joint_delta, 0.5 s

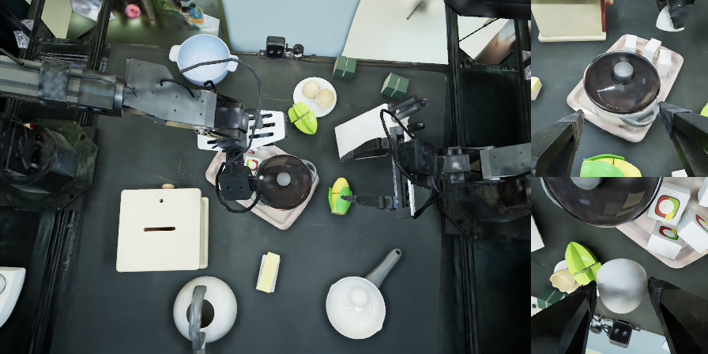R joints 2 8 12 11 50 82, -51 -16 141, -15 32 -93, 6 -94 -33, 37. L joints 2 -30 70 -2 -16 -2, 18 145 154, 4 -90 -42, -100 -7 6, 59. Camera 162 7 754, -22 -1 -97, -6 100 0

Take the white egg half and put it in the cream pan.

R413545428527479445489 L471604387407512621500
